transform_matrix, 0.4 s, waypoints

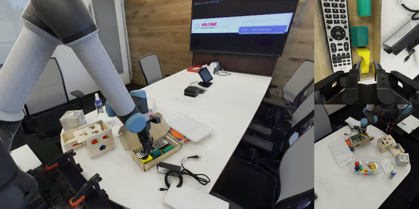R 488 -91 85, -15 -25 -96, -28 -92 28, 23. Camera 67 -512 636, 69 56 -45, 62 -78 -3
matrix: 0.949 -0.276 -0.153 0.488 -0.307 -0.919 -0.249 -0.091 -0.072 0.283 -0.956 0.085; gripper: 0.023

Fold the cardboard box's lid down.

matrix: 0.716 -0.690 -0.100 0.549 -0.688 -0.677 -0.261 -0.030 0.113 0.256 -0.960 0.133
